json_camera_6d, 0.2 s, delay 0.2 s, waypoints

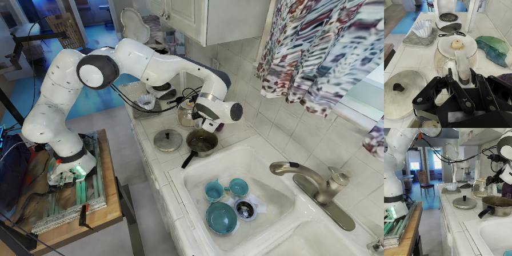R 26 -78 991, -41 -6 91, 87 -32 37, 39. Camera 739, 0 -73 -68
{"arm": {"position": [0.026, -0.078, 0.991], "rotation": [-0.270, -0.945, -0.184, 0.871, -0.321, 0.373], "gripper": 0.039}}

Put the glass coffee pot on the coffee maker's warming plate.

{"arm": {"position": [0.030, -0.074, 0.994], "rotation": [-0.283, -0.939, -0.196, 0.864, -0.338, 0.373], "gripper": 0.000}}
